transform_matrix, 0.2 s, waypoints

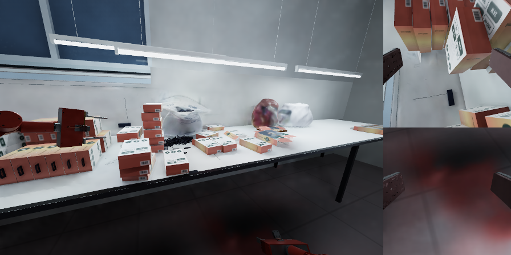R 610 -399 -334, 73 1 -68, 1 -100 -1, 94. L 756 460 221, 85 -49 -21, -18 10 -98, 93. Base. Camera 91 1 383, 97 0 -23, 0 -100 1
right matrix: 0.678 0.009 0.735 0.610 0.001 -1.000 0.011 -0.399 0.735 -0.007 -0.678 -0.334; gripper: 0.094
left matrix: -0.497 -0.184 0.848 0.756 -0.868 0.096 -0.488 0.460 0.008 -0.978 -0.208 0.221; gripper: 0.093
base: 0.000 0.000 0.000

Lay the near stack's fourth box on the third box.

right matrix: 0.679 0.008 0.734 0.610 0.001 -1.000 0.010 -0.400 0.734 -0.006 -0.679 -0.335
left matrix: -0.497 -0.184 0.848 0.766 -0.868 0.096 -0.488 0.470 0.008 -0.978 -0.208 0.201; gripper: 0.094
